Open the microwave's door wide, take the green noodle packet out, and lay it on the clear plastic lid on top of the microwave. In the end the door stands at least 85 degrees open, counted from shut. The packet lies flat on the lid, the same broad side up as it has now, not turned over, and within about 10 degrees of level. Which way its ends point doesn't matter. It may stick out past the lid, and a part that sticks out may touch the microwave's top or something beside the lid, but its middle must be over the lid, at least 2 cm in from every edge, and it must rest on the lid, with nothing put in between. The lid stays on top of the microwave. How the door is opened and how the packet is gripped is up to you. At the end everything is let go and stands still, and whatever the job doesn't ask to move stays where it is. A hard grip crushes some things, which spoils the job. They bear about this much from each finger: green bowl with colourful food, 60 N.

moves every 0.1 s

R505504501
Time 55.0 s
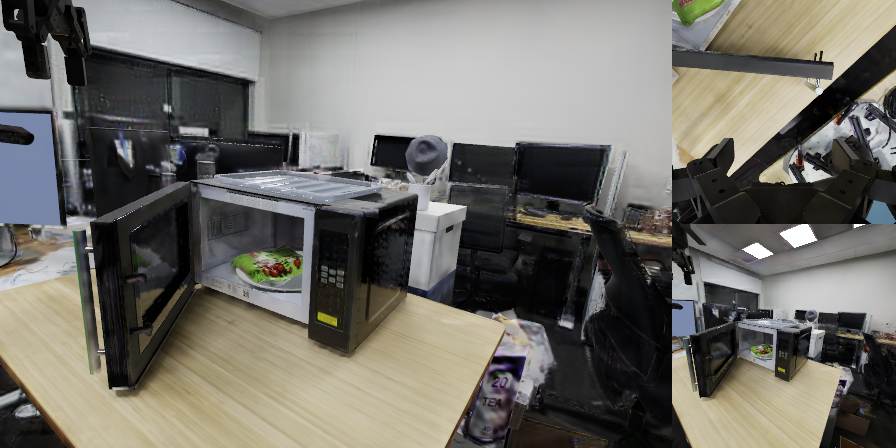C514 R411493375500600502518502402085

R510508502501501500500
R524520504502502501500
R537531505503503501500
R552545507505504502500
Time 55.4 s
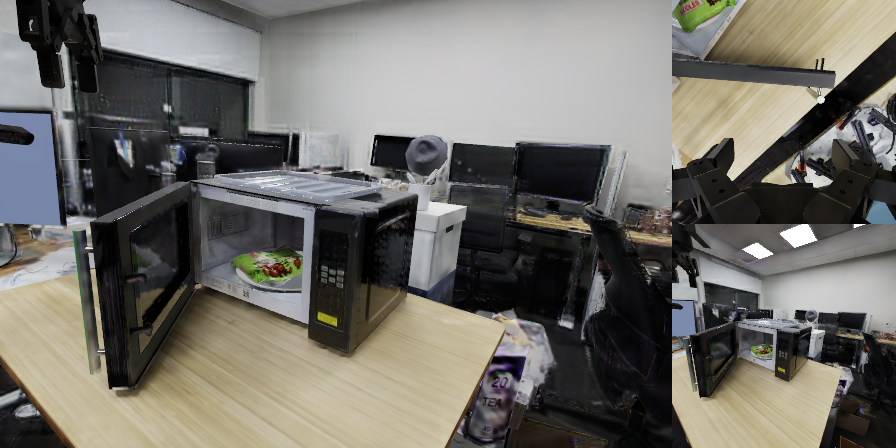C514 R416496376501600504517504402085

R563555509506504502500
R570562510507505502500
R574566510507505502500
R566569509508505502500
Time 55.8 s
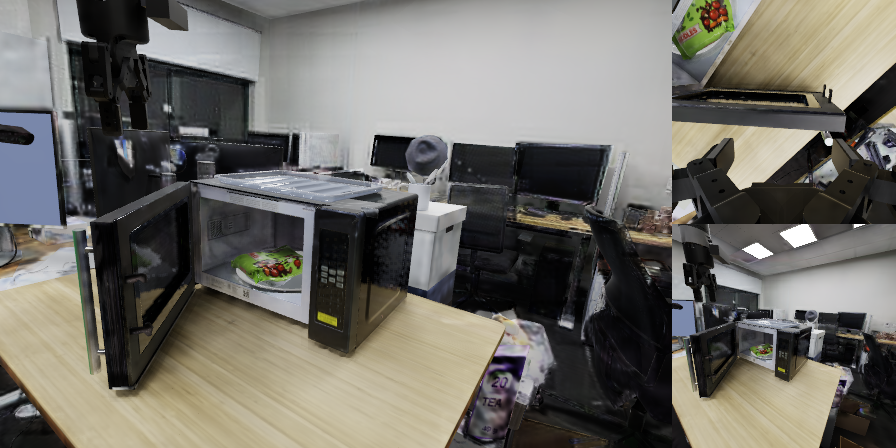C514 R430507379500600509514509401085

R557571507508504503500
R534571504509503503500
R515571502510503503500
R490563499510505502500
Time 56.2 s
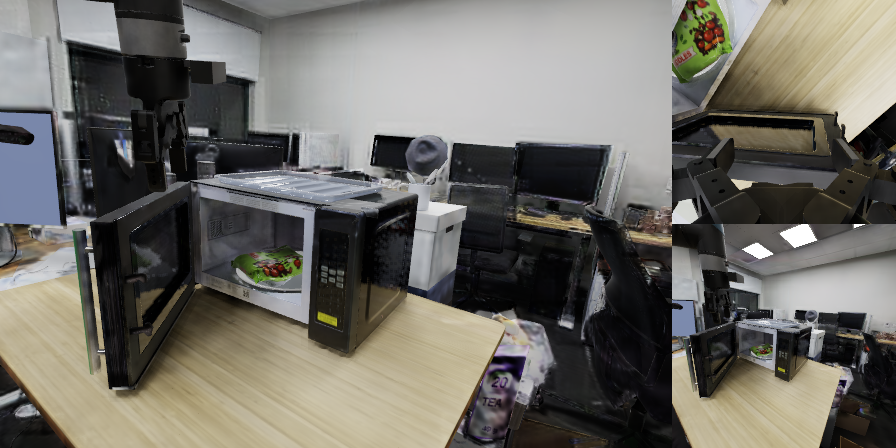C514 R442525381499599517510517402085

R472556497510506502500
R454541496508512501500
R442528495507517501500
R434517497504523500500
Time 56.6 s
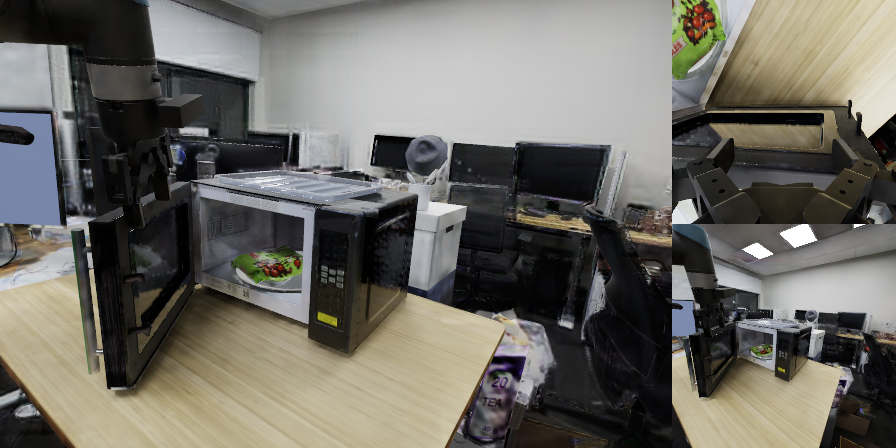C514 R434536380500597524502524403085

R429511498503528500500
R427507503501531500500
R426505506501532501500
R429504510500532501500
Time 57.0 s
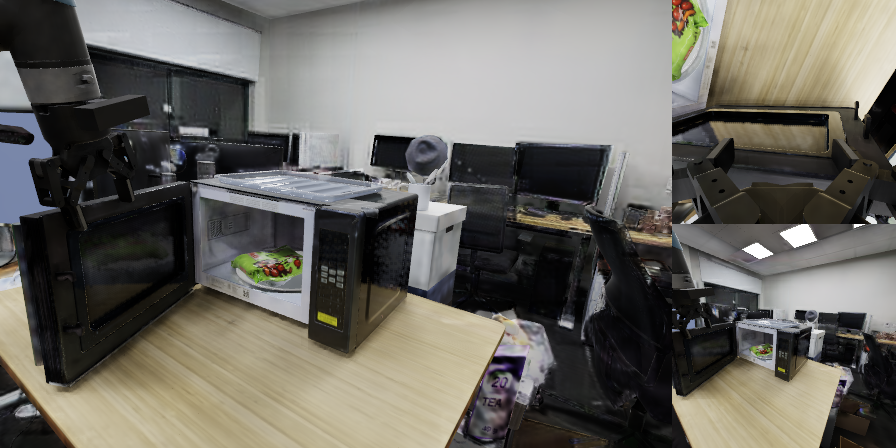C514 R417537381506597525478526406085

R433504513500531501500
R439503515500528500500
R444503517500526500500
R452503516500523500500
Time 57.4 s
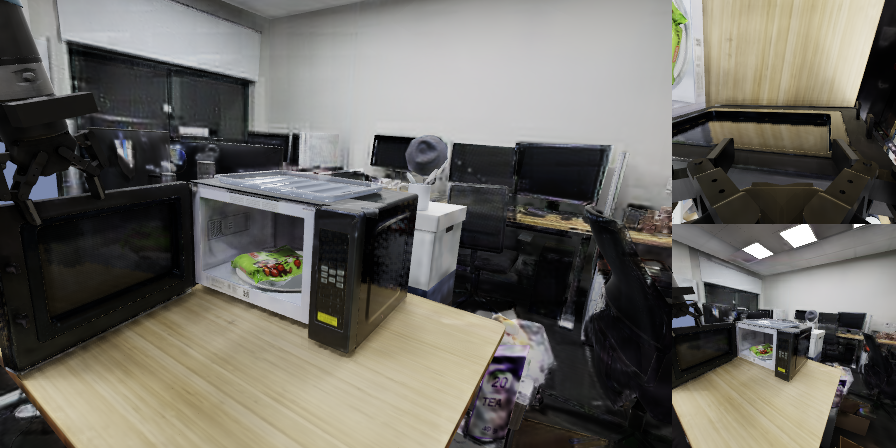C514 R402537385512597523456526414085

R458503516500520500500
R467503513500516500500
R474503510500512500500
R483503506500508501500
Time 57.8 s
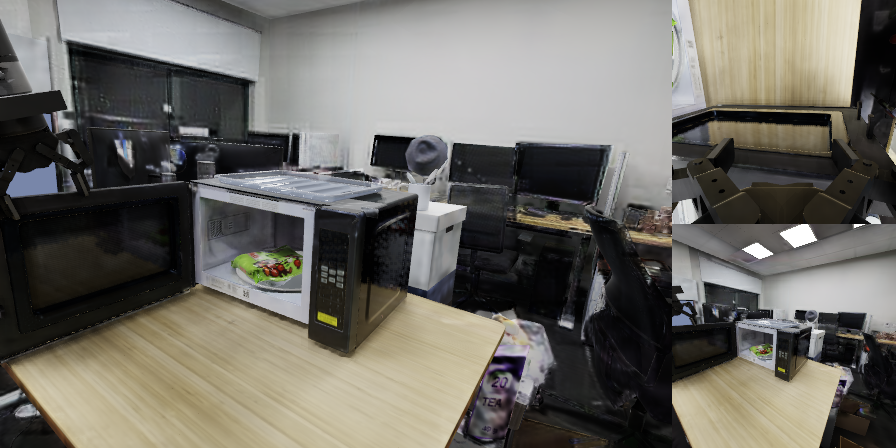C514 R394537388515596522444527422085

R489504503500505501500
R494504501
R496504500
R498504500
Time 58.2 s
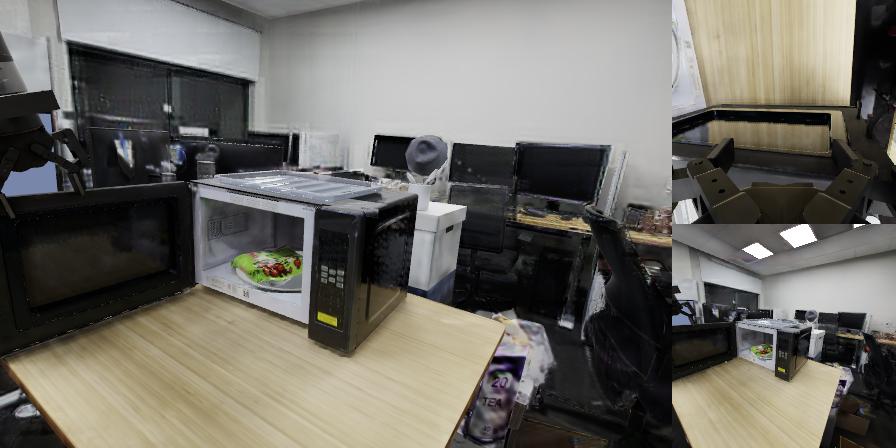C514 R392537389516596522441527424085

R498504499
R499504499
R499503499
hold
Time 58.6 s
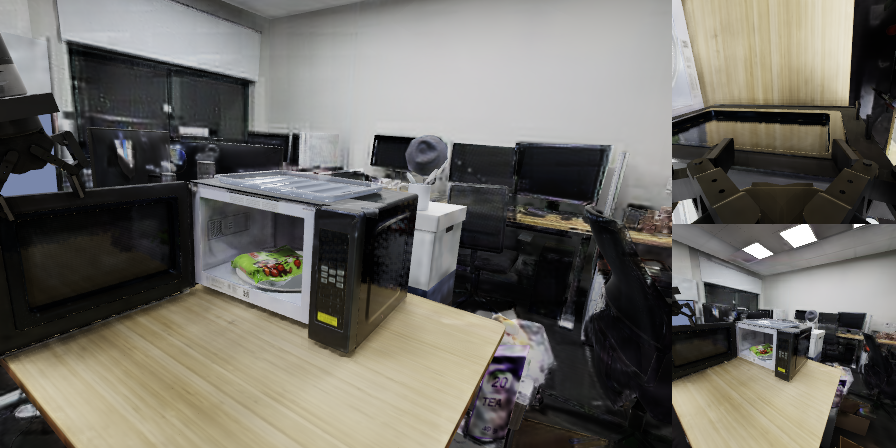C514 R391538389515597521441526424085

hold
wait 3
R507499499501500499500
R514500497502500498500
R531503495506499495491
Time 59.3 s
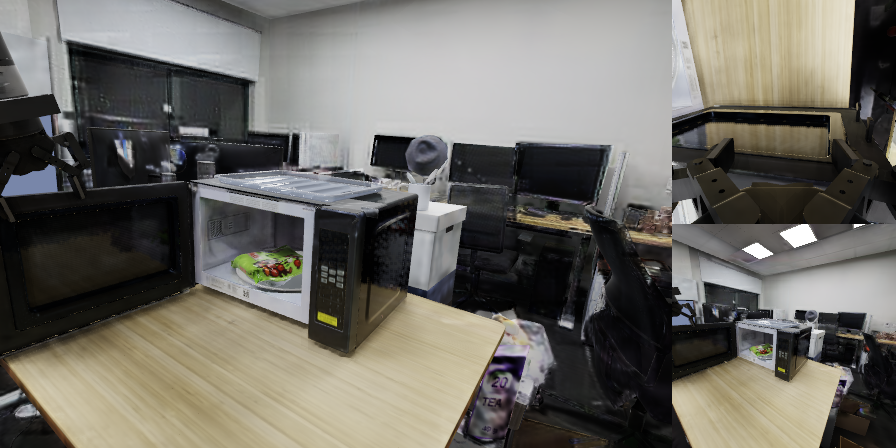C514 R393538388516596521441527424085

R547507493509498493491
R565514498515496490481
R579519502519494488481
R587526511523491486478
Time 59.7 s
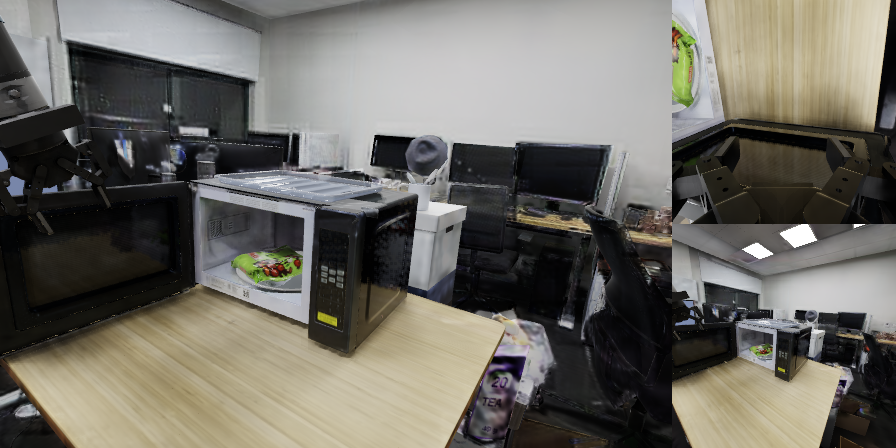C514 R406541388521592532446539425072

R592531518525488485479
R594535523526486484478
R594537526527485484479
R591538528527485484487
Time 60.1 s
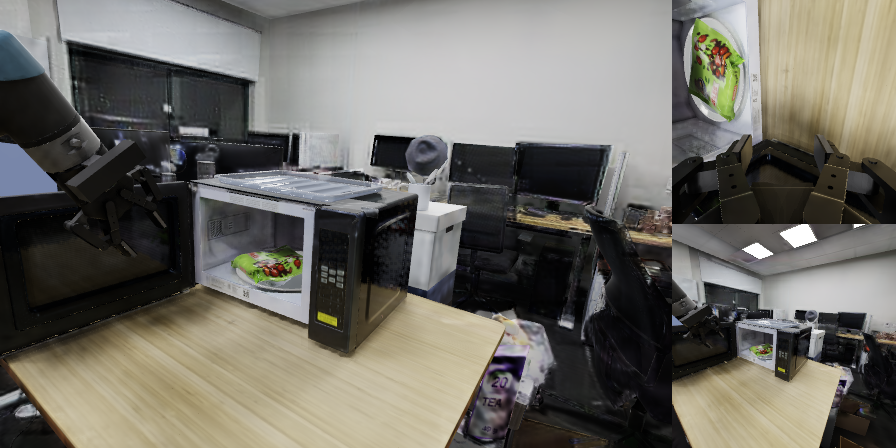C514 R429550394527580554460560431051

R588538528527485484489
R580537528526487486500
R573536527524488487500
R563535526523489489500
